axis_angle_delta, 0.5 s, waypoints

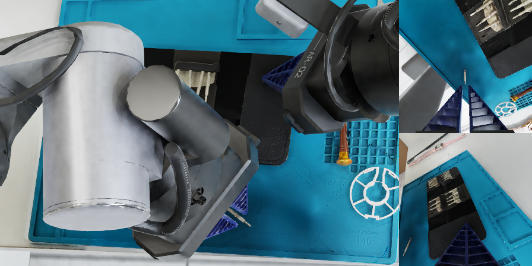R 413 32 15, 13 81 -57, 89 -35 -30, 0. L 284 52 34, 0 0 -100, 82 -57 0, 12. Camera 147 -196 869, 23 32 -92, 8 -95 -30

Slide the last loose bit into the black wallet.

left position: -0.1 0.1 -2.0; rotation: 0.04 -0.01 1.00 0.2; gripper: 1.2
